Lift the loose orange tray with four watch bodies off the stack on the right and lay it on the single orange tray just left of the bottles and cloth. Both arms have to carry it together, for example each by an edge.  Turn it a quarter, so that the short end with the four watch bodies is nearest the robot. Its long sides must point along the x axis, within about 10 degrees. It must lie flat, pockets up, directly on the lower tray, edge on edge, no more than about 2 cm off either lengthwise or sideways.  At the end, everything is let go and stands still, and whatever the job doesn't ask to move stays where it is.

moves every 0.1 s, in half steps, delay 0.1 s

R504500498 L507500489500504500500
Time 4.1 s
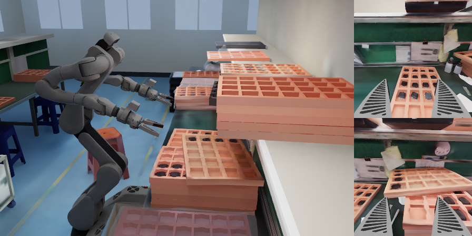C520 R479661643592537486486498401117e323611685 L495662775593536490488501401119e334610796

R506500497500498502500 L514502480500508502500
R513500494 L525502457500518504494
R519500494502496502500 L535500436498524504494
R515498494 L530496446498520502500
R517496494500496502489e511532477 L526494445498520502492
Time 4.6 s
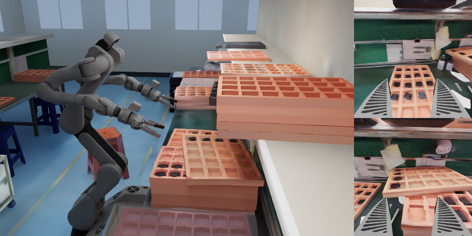C520 R482662641591539488488498401117e325616683 L501663765589539478475501403113e341619801

R519498494500496502489e515538472 L525498433499524506492
R520498496500496502493 L525496435500524504500
R519498494500498502492 L525494433500524504491
R521498494500496502492 L520496427498526504491
R519496494502496500495 L519494435500524504500
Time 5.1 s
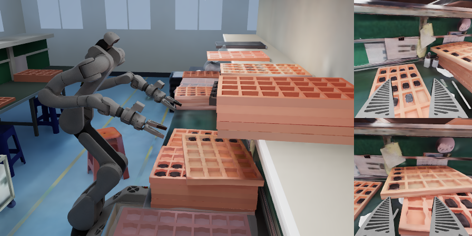C520 R485663639590541490490498400098e329624678 L505664749580544460456498410095e357632809

R522496496502498500490 L519498437500524504490e589544538
R521500494500498502490 L518500429500526504490
R519500492500498500494e521530471 L515500442502522504495
R521498494500496500490e521530471 L513500438502524504490
R523502491500498502490 L512500430500526504490
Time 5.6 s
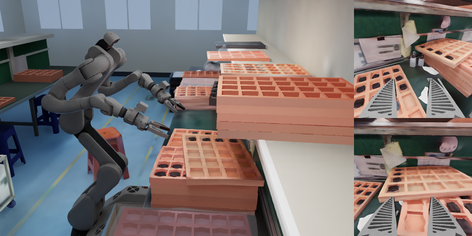C520 R490663637590542492492499400084e334632674 L508664733569548445439496421080e378641816

R521500494500498500494 L513498440500522504494
R521498492500498500491 L513498440502522504490
R523500491500498500491 L512500430502526504490
R521500494500498500494 L513498442502522502495e595498519
R523500493502498500491 L514498444504520502491e595492517
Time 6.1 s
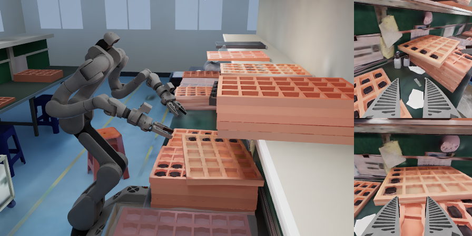C520 R495663635590543494494498400068e341639669 L510665716554550432424494435062e401645819

R525502491502498502491e534530466 L513502438506524501491
R523500493500498502495e528524467 L514498448504520502495
R525500489498498500492 L514496448504520502492
R529500489500498500492 L509500435504524502492
R523502491500498500495 L512496448504518500495
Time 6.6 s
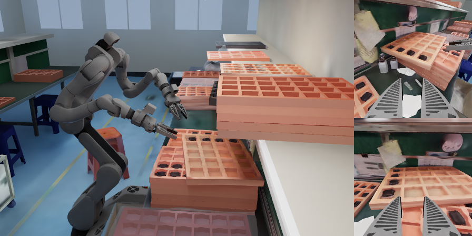C520 R500664634590544495495499400054e347645663 L510666702540554426414494449047e421643820

R525500491500498500494 L514494448504518500494
R529502491500498502494 L507498435506524503494e603462488
R525498491 L510496450506518501500e590460494
R529498491 L523490455508516497500
R533502488500498502500 L513496438508520499500
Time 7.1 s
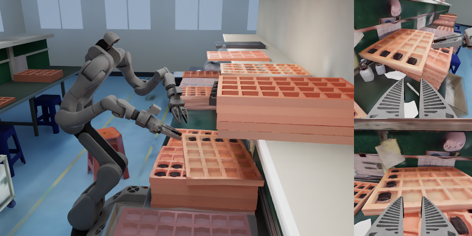C520 R506665631589545496496499400046e357650658 L511668687524559423406494466038e445636816

R527500493 L515490452506516499500
R529496493 L519486452508516497500
R535500490500498500500e540512465 L511494438510520499500
R527502493e531508468 L515488454506514497500
R531502490500498502500 L519486452510514497500e570442462
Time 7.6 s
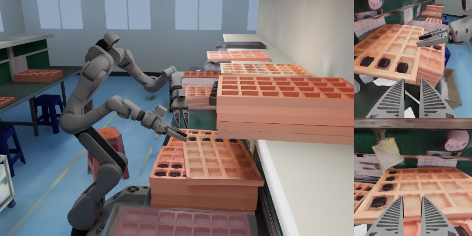C520 R513665628589546497497499400046e366654653 L511668673512564424402495481038e463627806

R539502489 L507496437514518498500e584424442
R529498493 L519482456509512495500
R530498495500498502500 L519478456511510495500
R538502494500496504500e548504462 L503494441518516498500
R547500491e557502457 L505490435526516497500
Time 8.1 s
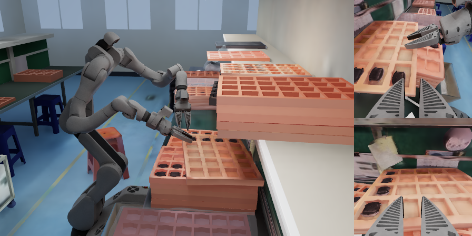C520 R521666626588548499499500400046e376655647 L510670660501574433400496494038e478612792

R549500486498498504500 L509482439528512495500
R547502489500496504500 L506480449528508495500
R549498488500496504500 L503484459528506497500e524392395
R549500490500496504500 L503486471526502497500e511398402
R547496493500498504500 L508482479524500495500
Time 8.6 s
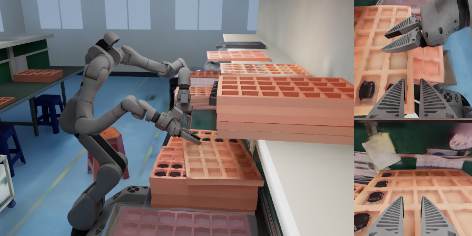C520 R532667622586551500501499400046e389655639 L510669650498588453400498500038e486591767

R530496497e533488468 L503486488514500496500
R524496497500498502500e524486465 L497488490512500499500
R523500491 L498496496512498499500
R526498495500498504500 L497496494512498499500
R522498499 L502494496510498499500
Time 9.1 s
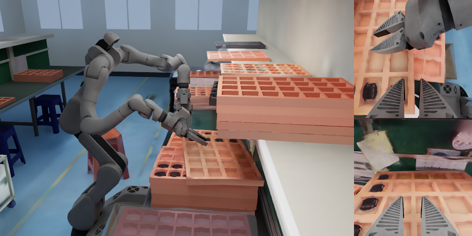C520 R539668620584554501502500400046e396653634 L510668648500593464400500499038e485579754

R514496500e509488477 L502494498506498499500
R510500501e501488476 L496496498504498500500
R509502495 L500500502506498499500
R510502501500498502500 L502498502506498499500e487464475
R512498503 L500496498506498499500e487464475
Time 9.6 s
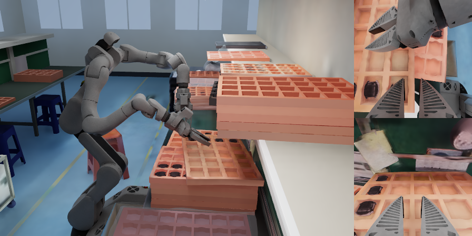C520 R541667620584554502502500400046e399651630 L509669649500595469400499498038e483573748

R510500501e509486477 L510490497506498497500
R508502503500498502500e505484473 L502494496
R506502497 L498496496
Le496488496
Le498490496
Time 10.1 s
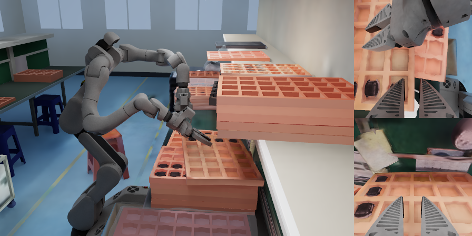C520 R543667619583555502503500400046e401649627 L509668648501596471400500497038e481568744

R500498504 L508496499
R500498504
hold
hold
hold
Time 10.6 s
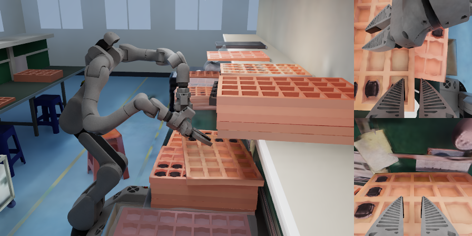C520 R543667620583555502503500400046e401649627 L510668648501596471400501497038e480567744

hold
hold
hold
R500520502 L504518502
R502538504 L506536503
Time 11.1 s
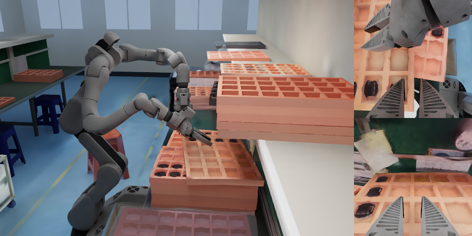C520 R544668620584555503503500400046e400649627 L510669648501596471400501497038e480568744

R498546500 L504544504
R498544498 L504542502e497508492
R498536496 L502534502e495500491
R498530496e483496492 L506518497
R498520496e487494489 L504512498
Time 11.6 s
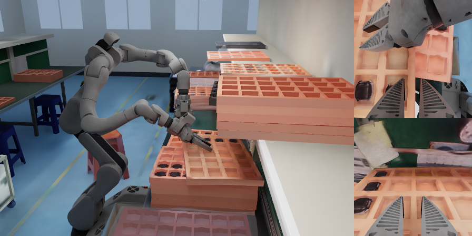C520 R544676621583555503503500400046e396650627 L511678649501596471400500497038e480570743

R497516494 L500512498
R498510496500502502460 L496510498502500500462
R498508498500502502460 L498506500502500498462e495494494
R498504500500500500473 L498502500500500498481
R498502502500500500487 L500500500500502500482
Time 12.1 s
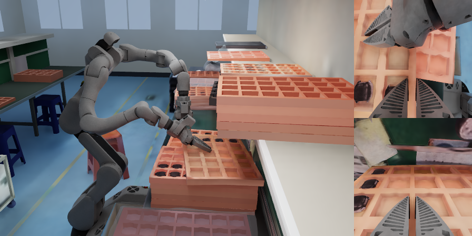C520 R544678620583556502502500400014e395649627 L511679649502596471400501497019e480570743

R498502502500500500487 L500502500500502500482
R498502502500500500487
R498494502 L500492500
R498486502 L500484500
R500470500 L500470500
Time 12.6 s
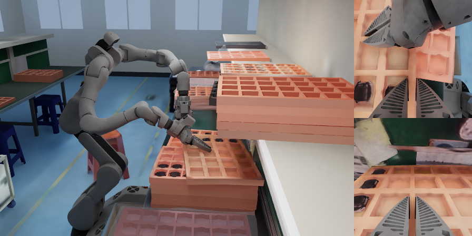C520 R543678620583556502503499400014e396649626 L510678649501596472400501497019e480568743

R502456498 L502456498
R502448500 L504448498e489454495
R502446500e520486478 L504446498e485448494
R506458495e512486479 L507460495
R505478493 L505480493
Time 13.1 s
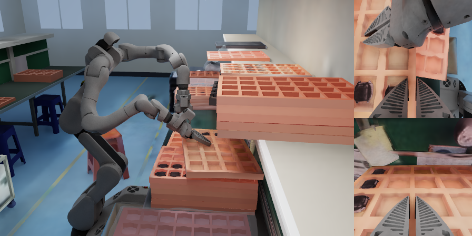C520 R543668621583556502503500400014e399648625 L510669649501596472400501497019e479562743

R502492496 L504494496
R502494496 L502496496
R502496496 L502496496
R502496496 L502496496
R500496498 L502498496
hold
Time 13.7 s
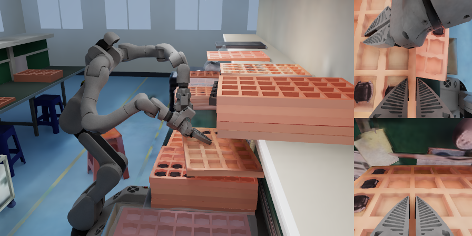C520 R543668620583556502502499400014e400647624 L511668649502596472400501497019e478560743

hold
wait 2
R499498508 L497498506
R496498515 L495498513
R490494531500498500490 L489494527500498500490
R485494544e487498495 L482494540e517486544
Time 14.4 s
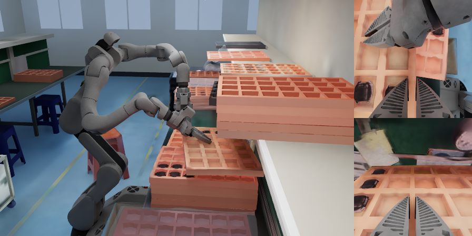C520 R543666622583555501502499400014e399648624 L510667651502596471400501497019e480560747

R479494561502494500490e483496494 L474494555502496502490e521486560
R477488567500492498490 L475486561502494500490
R474488573500492500490 L469490566500494500490
R470496576500492502490 L466496568500494500490
R482500550500494502490e484488482 L479502545e505480542
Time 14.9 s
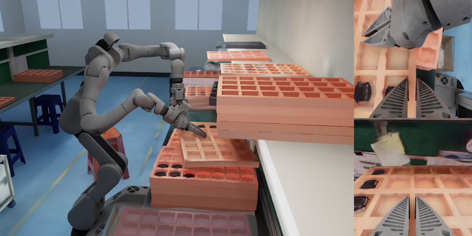C520 R537664638583555506507499400014e397648625 L502664664503596471400501492019e485559761

R483500548500494500490e478480468 L481502542502494500490e496462535
R480492557500492498490 L477486547500490498490
R483498542500494500490 L482488536500494500490
R481502544500492500490 L480492538500494500490
R476500557500488500490e485484478 L471494548500490498490e487452544
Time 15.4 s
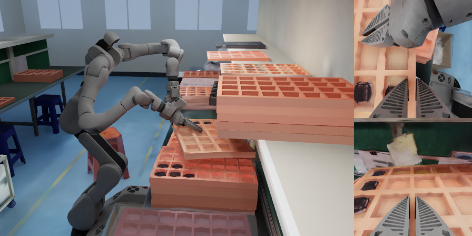C520 R533662649583555511513500401014e394647623 L497664673504596472401500487019e485556771

R478502553500490502490e484478470 L475494543500490498490e484448536
R482496550498490500490 L478486539500490498490
R477496559498488498490 L471490544500486498490
R476498557498486500490 L471494544500488498490
R477502559500484500490e494484481 L471494542500486498490
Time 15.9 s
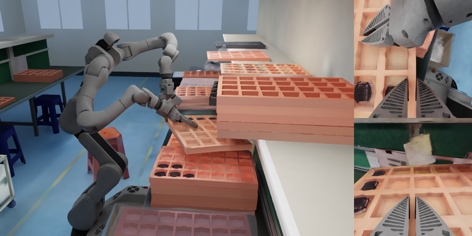C520 R527661665581555520524500403014e392644619 L488663685507596473403500475019e483548781

R475502565500482500490e495480476 L467496544500482498490
R477502559498484500490 L471498542500484498490
R479502559498482500490 L470498538500482500490
R477502567500478500490 L470498540500480500490e478464523
R479502565500478500490 L472498537500480498490e476456517
